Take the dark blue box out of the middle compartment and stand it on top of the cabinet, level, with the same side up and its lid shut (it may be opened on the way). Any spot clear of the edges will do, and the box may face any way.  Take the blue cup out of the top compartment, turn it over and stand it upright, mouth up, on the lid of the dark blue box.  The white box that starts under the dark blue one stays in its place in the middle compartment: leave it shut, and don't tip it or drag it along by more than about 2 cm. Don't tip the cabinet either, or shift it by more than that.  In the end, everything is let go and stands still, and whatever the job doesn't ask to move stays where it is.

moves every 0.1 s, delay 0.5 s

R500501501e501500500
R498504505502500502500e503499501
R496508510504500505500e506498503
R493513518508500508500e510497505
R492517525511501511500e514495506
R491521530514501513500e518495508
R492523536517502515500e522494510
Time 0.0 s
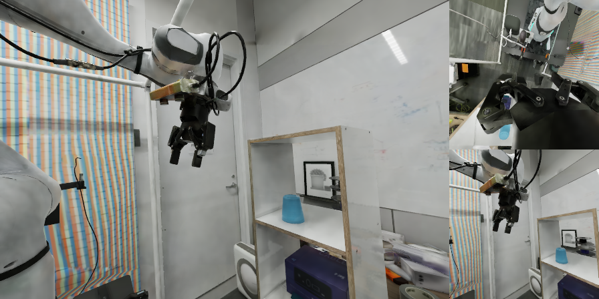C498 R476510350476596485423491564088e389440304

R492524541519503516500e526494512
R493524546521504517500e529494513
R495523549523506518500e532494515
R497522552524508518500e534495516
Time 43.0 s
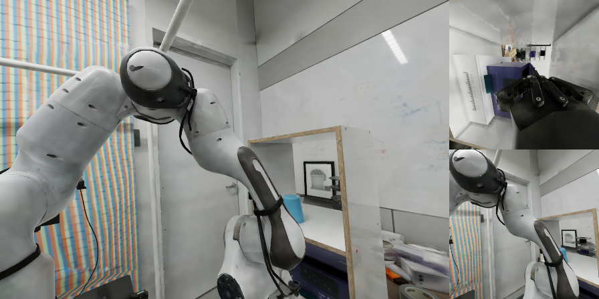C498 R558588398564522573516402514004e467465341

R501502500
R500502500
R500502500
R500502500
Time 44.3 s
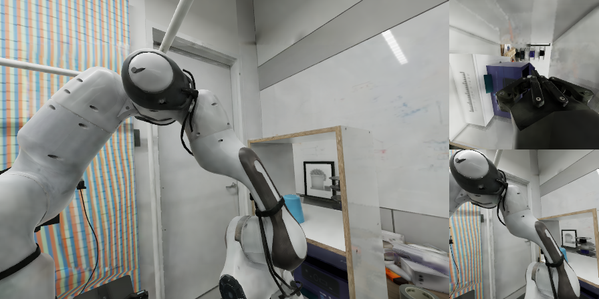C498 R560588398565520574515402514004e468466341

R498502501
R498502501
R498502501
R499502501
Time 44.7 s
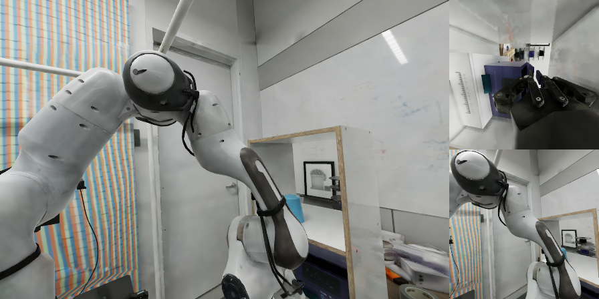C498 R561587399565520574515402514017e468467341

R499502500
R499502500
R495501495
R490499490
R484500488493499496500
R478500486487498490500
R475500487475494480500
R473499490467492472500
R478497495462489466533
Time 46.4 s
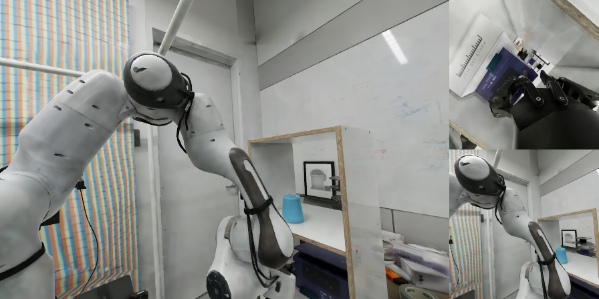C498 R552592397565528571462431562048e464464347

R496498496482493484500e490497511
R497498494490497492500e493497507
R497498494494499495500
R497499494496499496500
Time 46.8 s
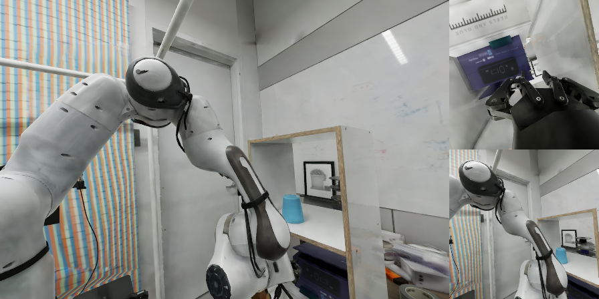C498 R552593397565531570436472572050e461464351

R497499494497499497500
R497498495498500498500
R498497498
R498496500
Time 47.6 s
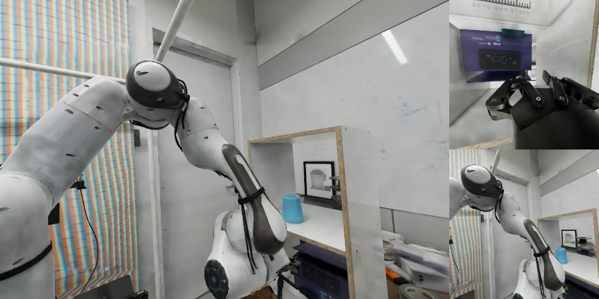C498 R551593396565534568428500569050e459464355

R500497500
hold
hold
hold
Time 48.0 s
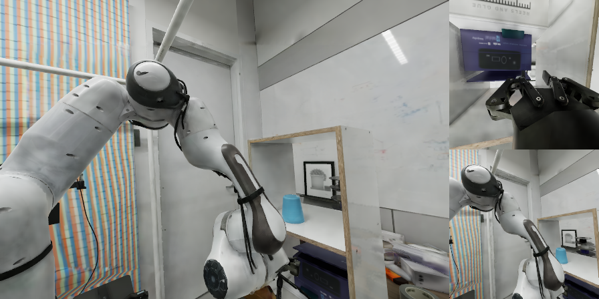C498 R551593396565534568428500569050e459464355

hold
hold
R506501504502500498500
R511502508503500497500
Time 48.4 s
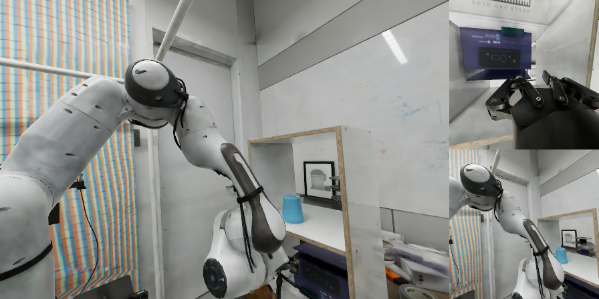C498 R551592396565533568428500569050e458463355

R515504511503500497500
R517508513502499497500e505520523
R517507513e502519526
R516506514
R514501514
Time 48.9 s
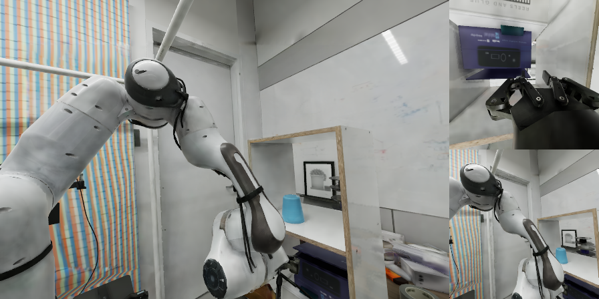C498 R552591397566531569428500569050e458464355

R514495512
R516497509e495508517
R517501508500500503500e496511519
R518512511499500503500
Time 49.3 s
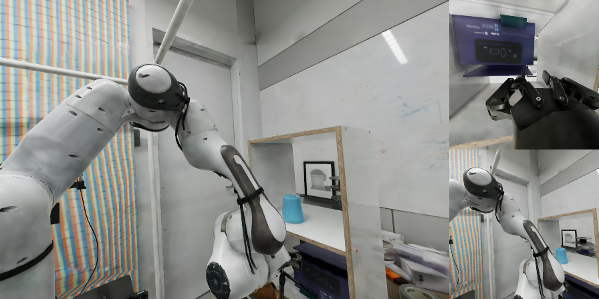C498 R555590399567527569428502569050e458465358

R519523513499500504500
R516527511499500504500
R517527511499500504500e507528523
R517525513499500504500e505527523
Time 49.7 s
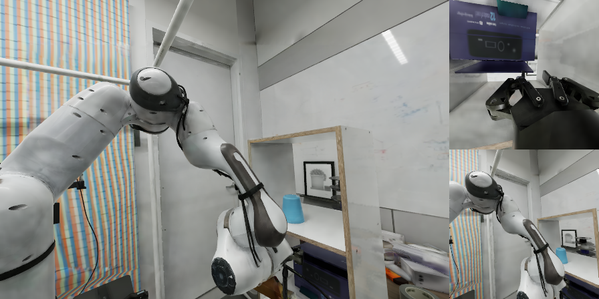C498 R557587401567525570427502569050e457466360

R517521515499500503500
R514518514499500503500
R513517512499500503500
R513517509499500503500
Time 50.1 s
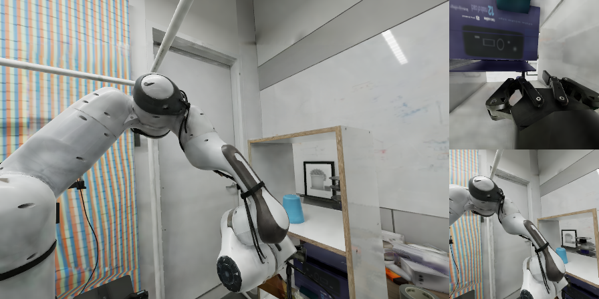C498 R560588403567525570427501569050e456469364

R513517509498500504500
R513517510498500504500e502519515
R513517510499500504500e502519515
R511517510499500504500
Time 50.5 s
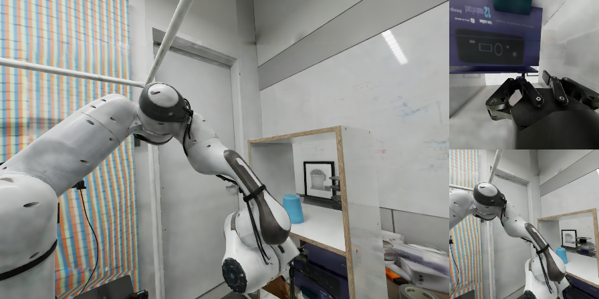C498 R563590406567525570427501569050e457472368

R509517508498500503460
R508515506498500503460
R507514504498501503460
R506513504499501504464
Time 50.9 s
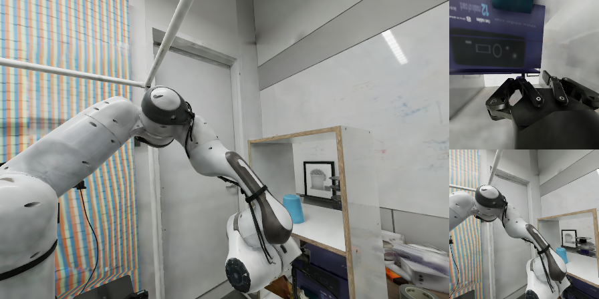C498 R565591408567525570427501569050e457474369

R505513504499501504474
R503513505499500503484
R501513504498499503494
R500513500498500502500
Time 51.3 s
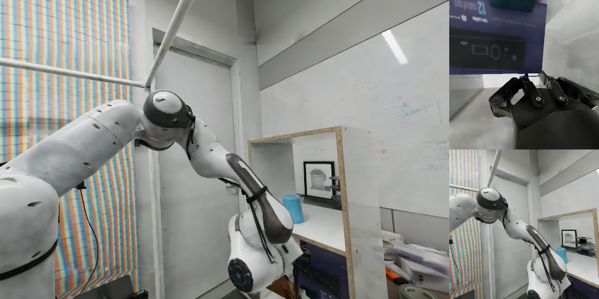C498 R566592409567525570427502568026e457476371

R499513499
R497513498
R497513498
R497513498
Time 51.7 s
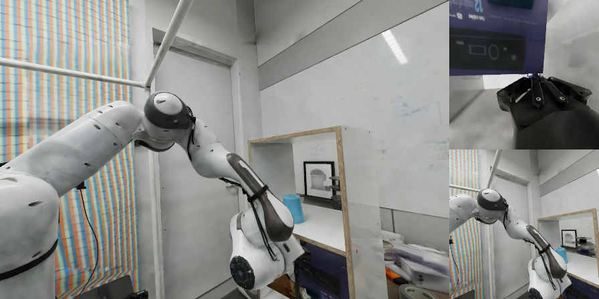C498 R567592410567525570428500569000e457477371

R497513498
R497513498
R497513498
R497513498
R497513498
R497513498
R497513498
R497513498
R497513498
R497513498
R496502497500500502500
R494491495501500503500
R487490489511502511500
R481488482521505519500
R473489475530506527500
R466490471536507532500
R464492471539507534500
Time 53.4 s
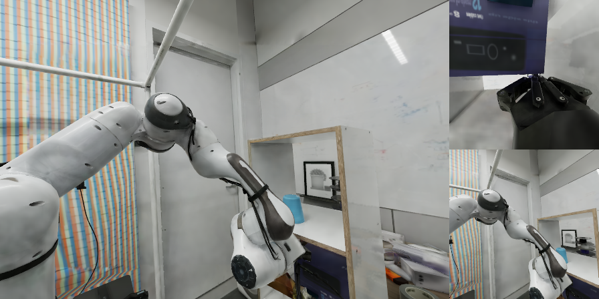C498 R568592410567526570428500569000e457477371

R463495474541507536500e517478452
R465499480541505536500e519485454
R466504485541504537500
R468510488539503538500
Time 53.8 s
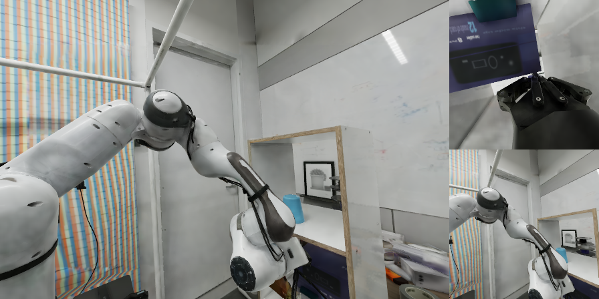C498 R566591407566526571435472571000e458475369

R469515492538502538500
R471521496533500535500
R474527500529499532500
R477534504524497528500
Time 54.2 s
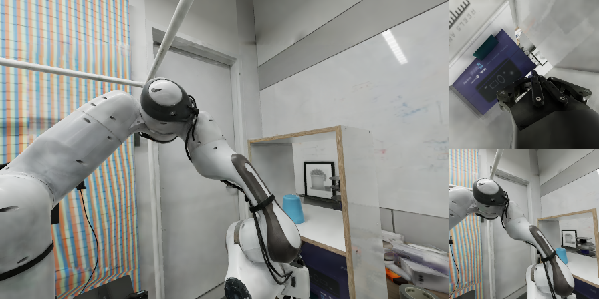C498 R561591399564519575464422551000e464473359

R480540508520496526500
R481540509512495519500
R480540510505495513500
R478541508501495509500
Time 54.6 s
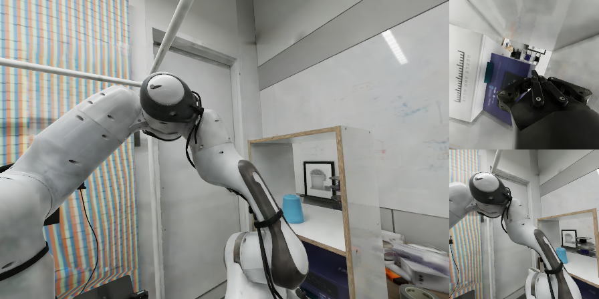C498 R559591396562513577496402519000e469474352

R476541507498495508500
R474542506498495508500
R474542506497495507500
R473542505497495507500
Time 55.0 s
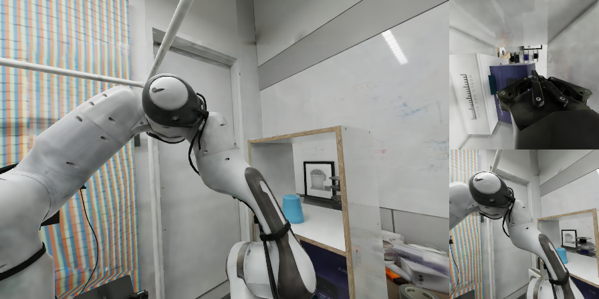C498 R560591396561508579511401501000e472476349

R473542505497495507500
R473542505497495507500
R472542505496495507500
R483526503497496505500
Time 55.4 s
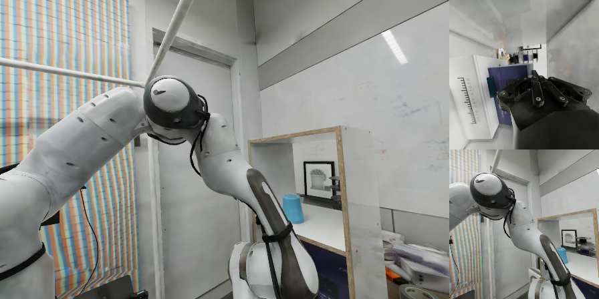C498 R561591397560506580512401499000e472477349

R494509501498497503500
R495503501498497503500
R496497500498497503500
R488497497499497504500
R479496493500496504500
R473501493500494504500
R467507494500493503500
R470518498501494502500
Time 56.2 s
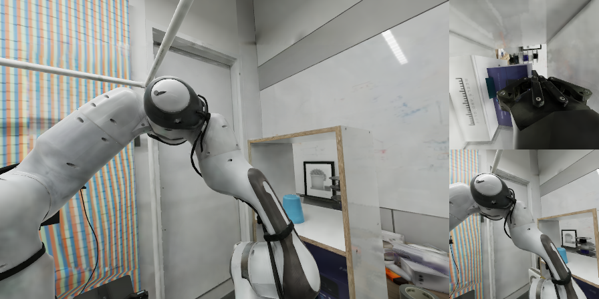C498 R562591397559507580513401499000e473477349

R472529501501495502500
R477534507500496502500
R480539511499496502500
R485540516498496503500
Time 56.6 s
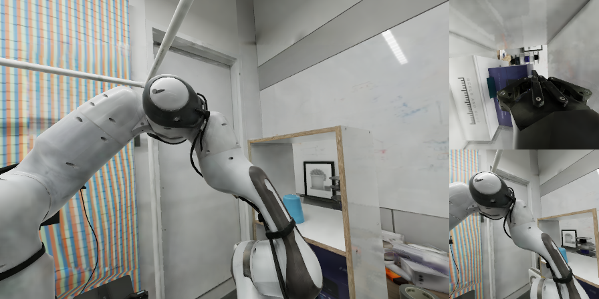C498 R561591397557508581515401500000e473476348

R488542520497496503500
R489542524497497504500
R490543526496497505500
R490543528496497506500
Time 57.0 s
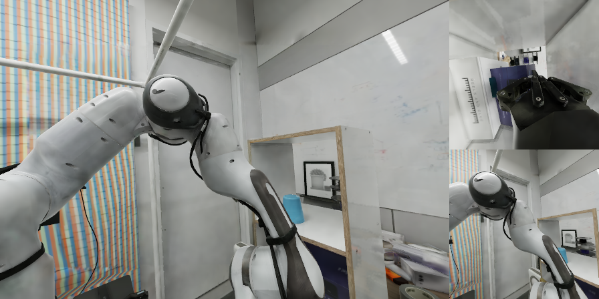C498 R559591396556505582514401497000e474478348

R490543529495496506500
R491543529495497506500
R500500500500500500500
R500500500
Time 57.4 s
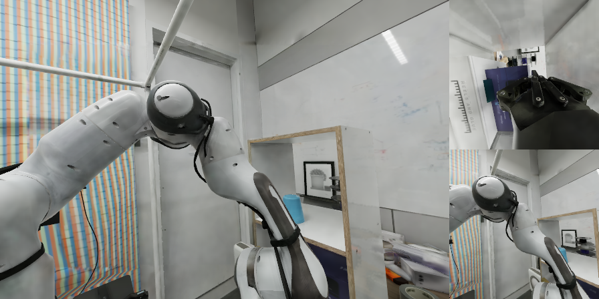C498 R563591399556503583511401495000e475480348

R498500495
R498499495
R497494495499500501500
R496489494499499502500
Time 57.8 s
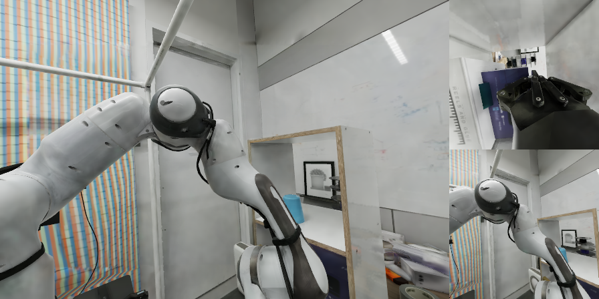C498 R565591403556502583511401495000e475481349

R489487490497500504500
R481486487496500506500
R469487482496498506500
R459488479497497505500
R458491480498497503500
R461494483
R468493489
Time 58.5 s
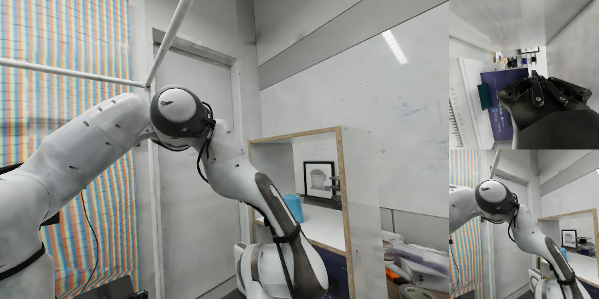C498 R565591402556505582513401497000e474480349

R475492494
R480491497
R482491499501497498500
R483491500501497498500
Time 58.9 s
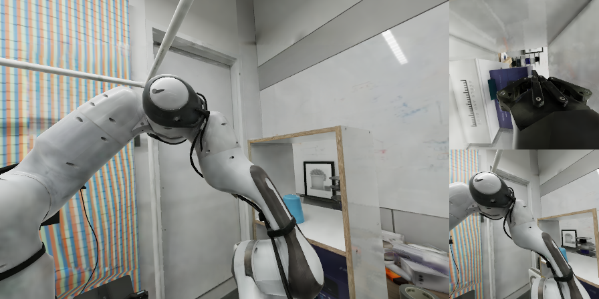C498 R558591397555510583517402501000e472476348

R483490500501497498500
R487489499
R493488499
R500486499
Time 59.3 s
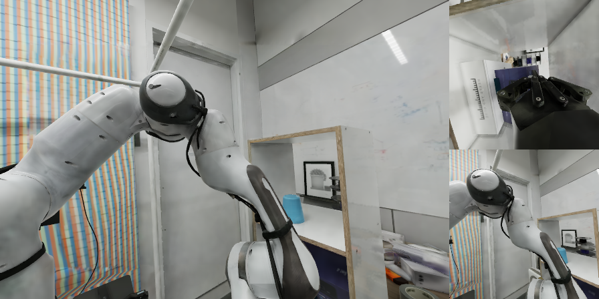C498 R556592395556511582519402500000e472474348

R503488499
R504492500
R502497500
hold
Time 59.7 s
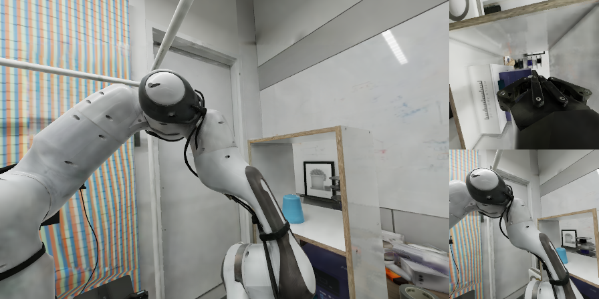C498 R552593395553511584518402502000e471474348

R500503502
R500503502
R501503501
R501503500
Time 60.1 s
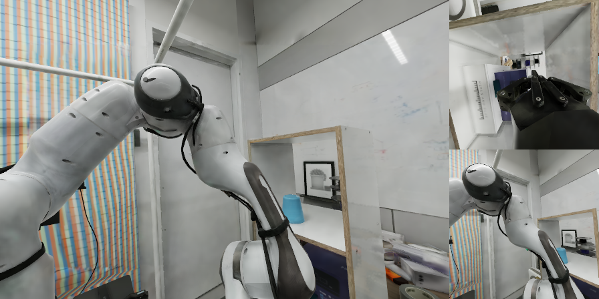C498 R552589394554509584517401500000e470472346

R502503499
R502503500
R501503500
R501503501
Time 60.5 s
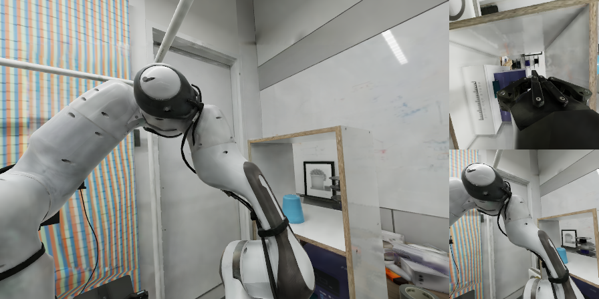C498 R552589395553509584517401500000e470472346

R501503501
R502502500
R502501500
R502500500
R503511501
R503522501
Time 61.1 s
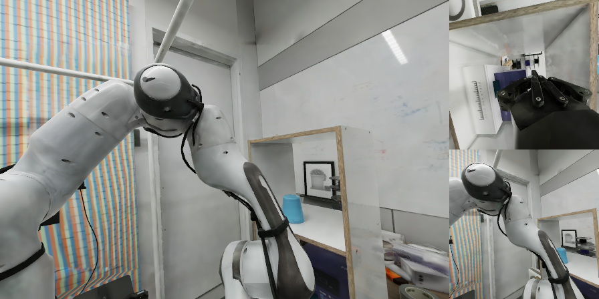C498 R551589395554509584517401500000e470472346

R503530502
R504533503
R508528506
R511521509
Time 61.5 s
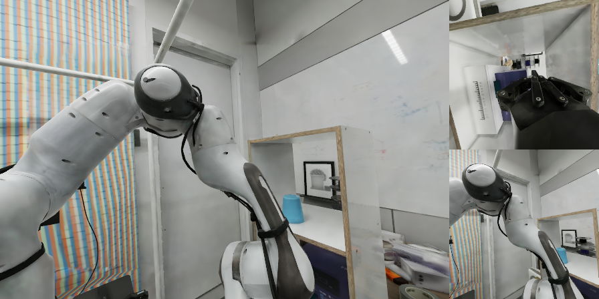C498 R551590395554509584517401500000e471473346

R514512512
R516506514
R518503516
R518503518
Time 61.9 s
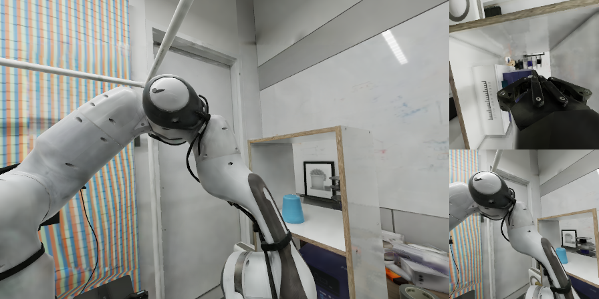C498 R551598395553510584517402501000e474478348

R519504520
R520505521
R520506522498502502500
R521506523499502503500
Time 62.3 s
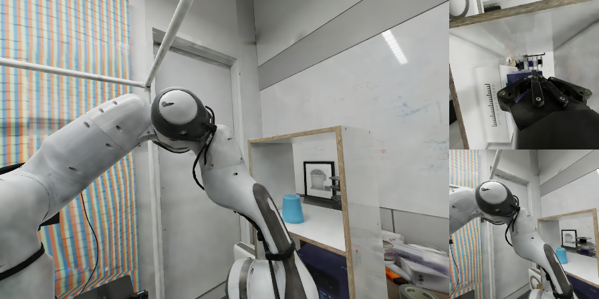C498 R553601399553508585516401500000e476483349

R521506524499501503500
R521506524499501503500
R521506524499501503500
R521506524499502504500
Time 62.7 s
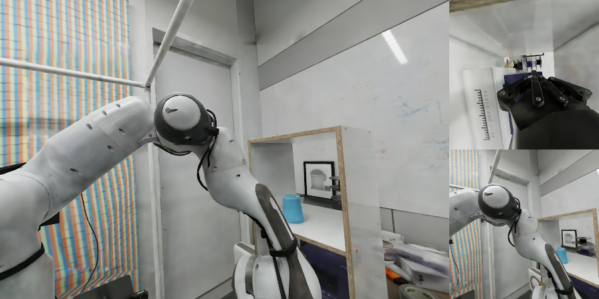C498 R558600404553507585514401499000e476485350

R516506518499502504500
R511505512500502504500
R507505506500501504500
R505505502500502504500
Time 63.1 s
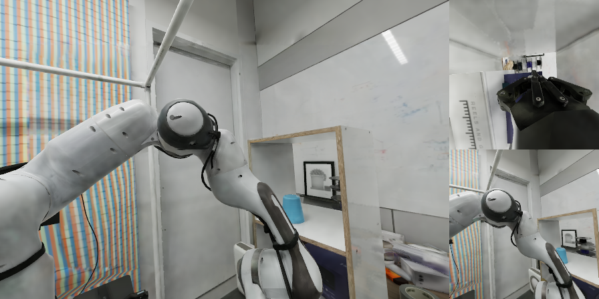C498 R563600411553507585514401500000e477487352

R505505502499502503500
R504504502499502503500
R503503502499501503500
R502502502
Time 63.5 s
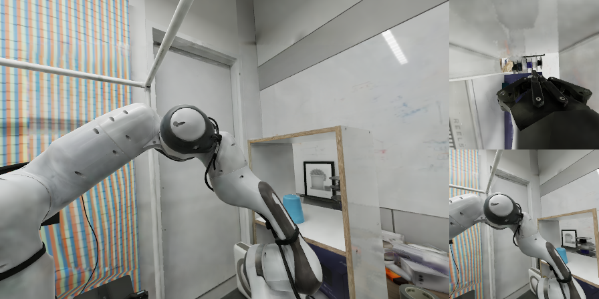C498 R566601415553507585514401499000e477489354

hold
hold
hold
hold
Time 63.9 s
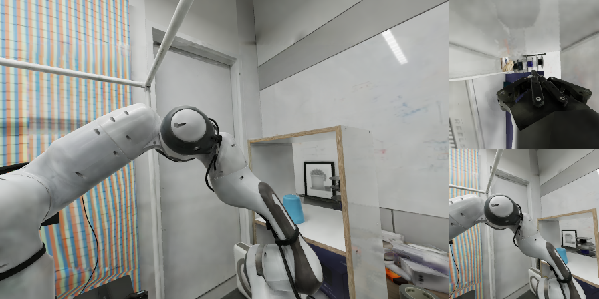C498 R567602415554508584516401500000e477489354

hold
hold
hold
hold
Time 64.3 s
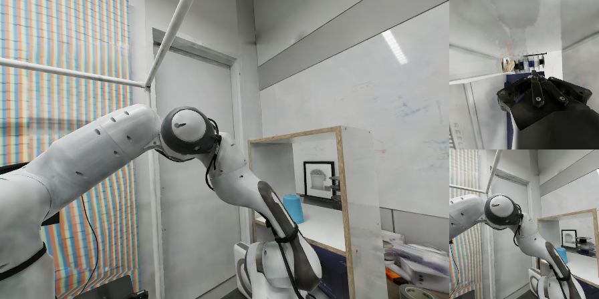C498 R567602416554509584517401500000e476489355

hold
R496498496
R493496491
R488491496501500499500
R482484502502500499500
R481478509503499498500
R482473513502500498500
R488475513
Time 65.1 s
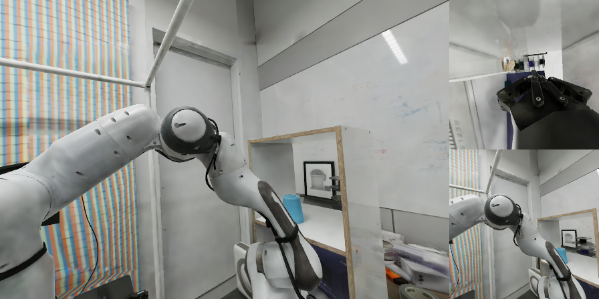C498 R567602415554510584517401500000e476489355

R493479512
R494486507
R494491502e499490491
R495493499e500491490
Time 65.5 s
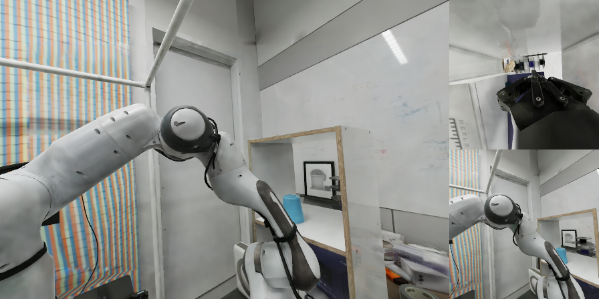C498 R565601416554509584517402500000e475488356

R495493498
R496492497
R496492497
R495492497
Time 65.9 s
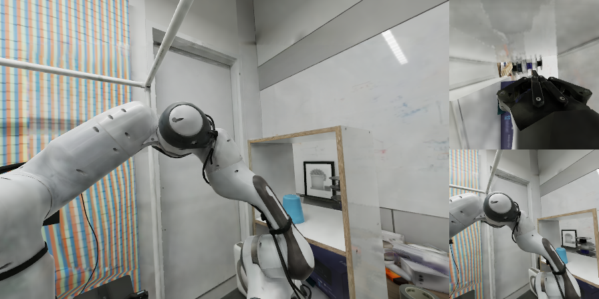C498 R565597420553508584517401499000e474486357

R495494498
R496496499
R497499500
R498501501
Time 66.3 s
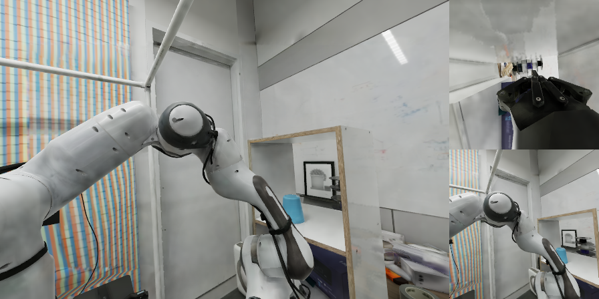C498 R565597420554508584517401498000e474486356

R498502501
R499502501
hold
hold
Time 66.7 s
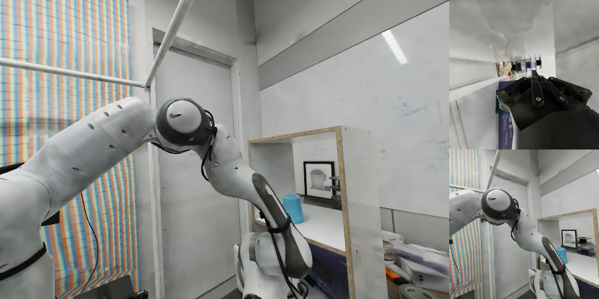C498 R564595419555507583516401498000e474484354

hold
hold
hold
hold
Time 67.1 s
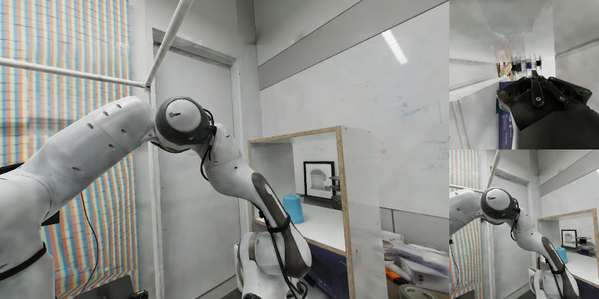C498 R563595419554508584516401499000e474483354

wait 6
R506501506
R511501511
R515502515
R517504517
R515506513
R513507508
R512507503
R511507500e506510497
R511506498e506509495
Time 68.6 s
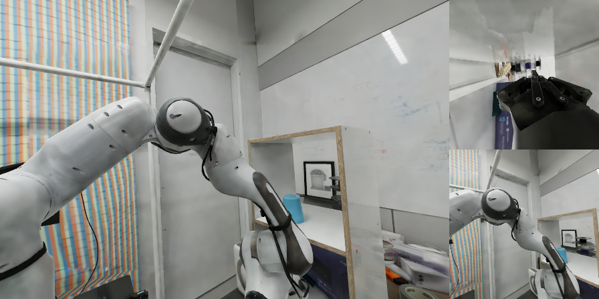C498 R566594422554507584514401499000e474484355

R510505497
R510505497
R510504496
R511504496
